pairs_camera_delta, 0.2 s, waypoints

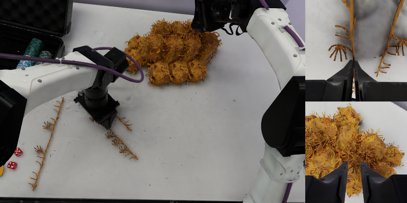R 132 -231 758, -46 -30 84, 86 -39 33, 22. L -135 65 747, -14 48 87, 72 -55 43, 3. Camera 717, 13 -47 -87

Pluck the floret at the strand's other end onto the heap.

R: position x=+4 y=-6 z=-26 rotation rx=+1.0 ry=-1.3 rz=-0.2 grip=+33 | L: position x=+0 y=+0 z=-1 rotation rx=+0.0 ry=+0.6 rz=-0.2 grip=-3
